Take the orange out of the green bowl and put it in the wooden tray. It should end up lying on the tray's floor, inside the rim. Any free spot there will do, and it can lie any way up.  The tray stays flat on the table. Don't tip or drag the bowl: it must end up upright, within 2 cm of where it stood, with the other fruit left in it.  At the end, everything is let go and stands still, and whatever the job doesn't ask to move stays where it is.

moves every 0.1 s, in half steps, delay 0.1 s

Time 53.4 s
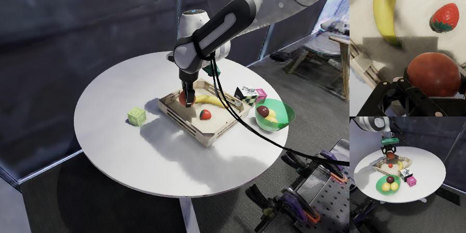C544 R515634409500600500513500401068e582507331

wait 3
R496518501
R493536505
R493550505
R493556505
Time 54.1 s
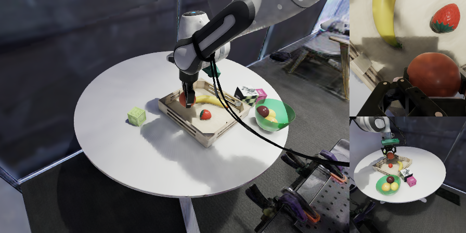C544 R515636409500600499513499401068e581509332

R492552507
R490536508
R491526510
R490520508
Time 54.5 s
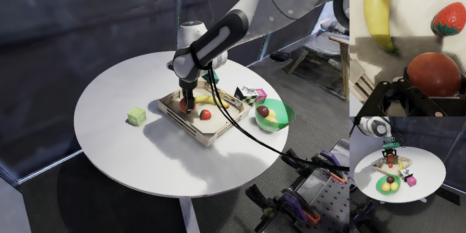C544 R515643408502600498513497401068e580513333

R492520507506500504490
R492522507504500505490
R493524505
R493524505
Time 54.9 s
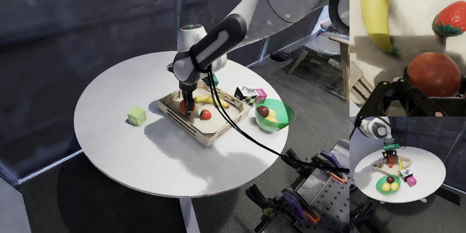C544 R515646408502600498513497401068e579514334

R494518507506500504490
R492512507506500504490
R492508507506500504490
R492508507
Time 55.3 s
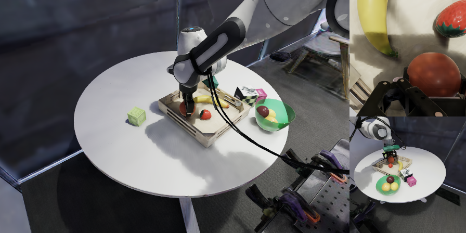C544 R516647408501600498513497401068e579515334

R492508507
R492508507
R495508504
R498508501
R500508500
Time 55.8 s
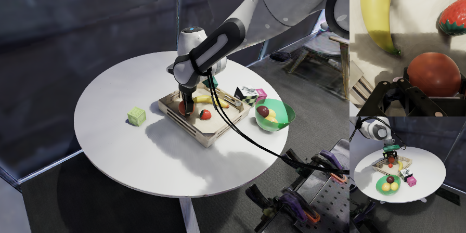C544 R515647409500600499513499401068e579515334

R501508497
R501508497
R503508497500500500521
R503508497500500500521
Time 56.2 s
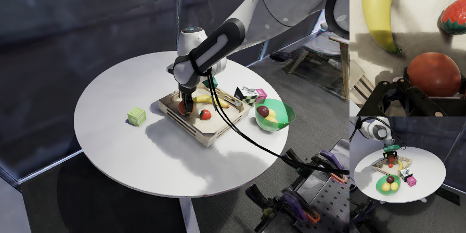C544 R514647409500600500513500401068e579516335

R503508497500500500521
R503504497500500500513
R501494497
R500488500
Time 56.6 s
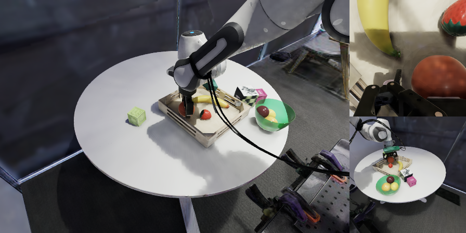C544 R515650409500600500513500401088e579517335

R500486500
R500488500
R502488499
R501490497
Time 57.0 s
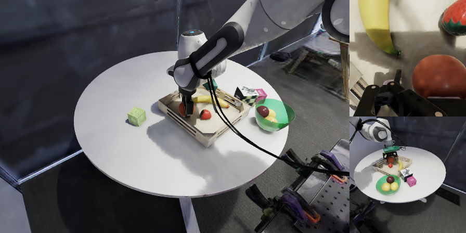C544 R514649409499600500513500401088e579517335

R503494497
R504498494
R506480493
R506462493
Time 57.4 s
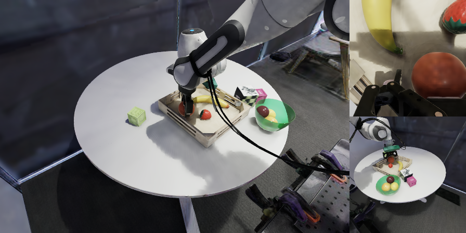C544 R514648409499600501513501401088e579515334

R504424494
R506394493
R508378493
R510374492
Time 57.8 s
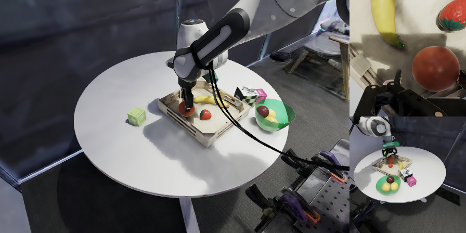C544 R513639410499600501513501401088e581511333

R511394490
R511416490
R511454490
R510482492
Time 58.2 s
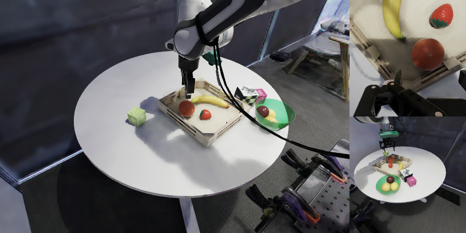C544 R513622410499600501513501401088e585502329

R509500495
R505506496
R504504499
hold
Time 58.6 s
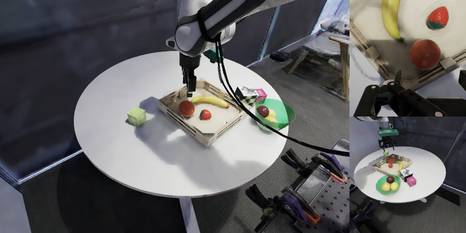C544 R515621409499600500513500401088e586500328

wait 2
R497500503
R495500504
R495500504
R495500504
R497500503
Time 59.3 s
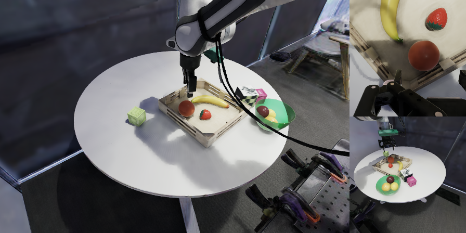C544 R515621408500600500513500401088e586500328

R497502503
R498504501
R498504501
R498504501
R498504501
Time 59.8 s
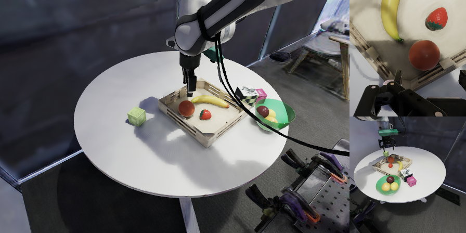C544 R515620409500600500513500401088e586500328

hold
hold
hold
hold
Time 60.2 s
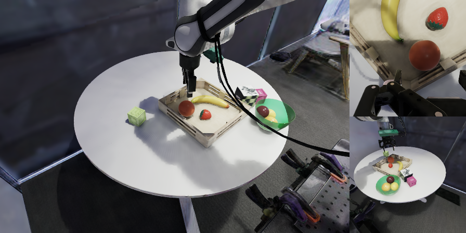C544 R515621409500600500513500401088e585501329

hold
hold
hold
hold
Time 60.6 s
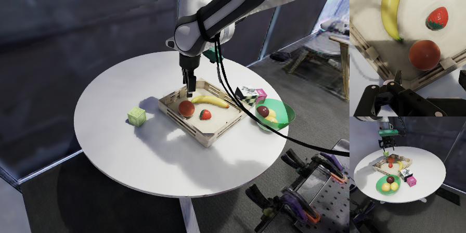C544 R515621409500600500513500401088e585501329

hold
hold
hold
hold
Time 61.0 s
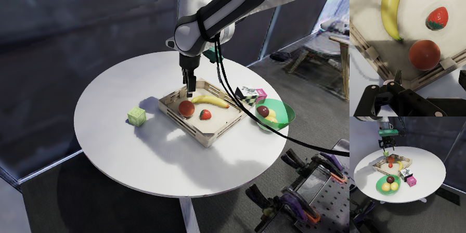C544 R514621409500600500513500401088e585501329

hold
hold
hold
hold
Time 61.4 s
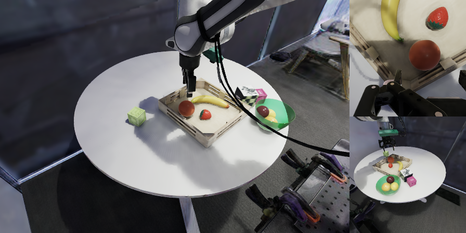C544 R514621409500600500513500401088e585501329

done
